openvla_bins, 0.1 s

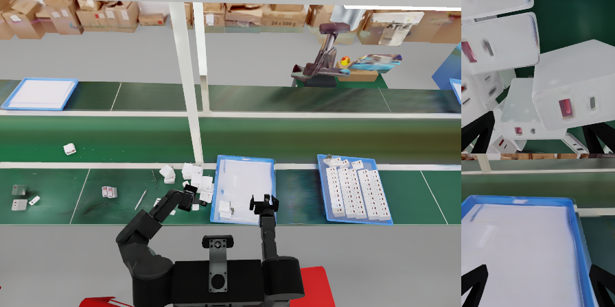R 168 231 1331, -3 -59 81, 100 1 5, 99. L -227 242 1383, -5 13 99, -31 94 -14, 85. Camera 1338, 2 -57 -82

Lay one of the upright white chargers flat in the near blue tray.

128 128 128 128 128 128 252 128 128 130 128 128 128 154
